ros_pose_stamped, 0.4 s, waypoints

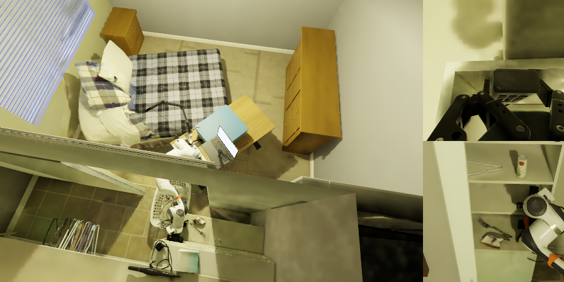R 692 -549 834, 47 -59 -65, 77 63 -1, 68. Camera 726 -186 2770, -29 21 -93, 58 81 0
pose: {position: {x: 0.6921, y: -0.5488, z: 0.8340}, orientation: {x: 0.386, y: 0.823, z: -0.183, w: 0.375}}
gripper: {position: 0.0681}

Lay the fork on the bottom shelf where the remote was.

pose: {position: {x: 0.6701, y: -0.4966, z: 0.8726}, orientation: {x: 0.332, y: 0.851, z: -0.156, w: 0.377}}
gripper: {position: 0.0676}
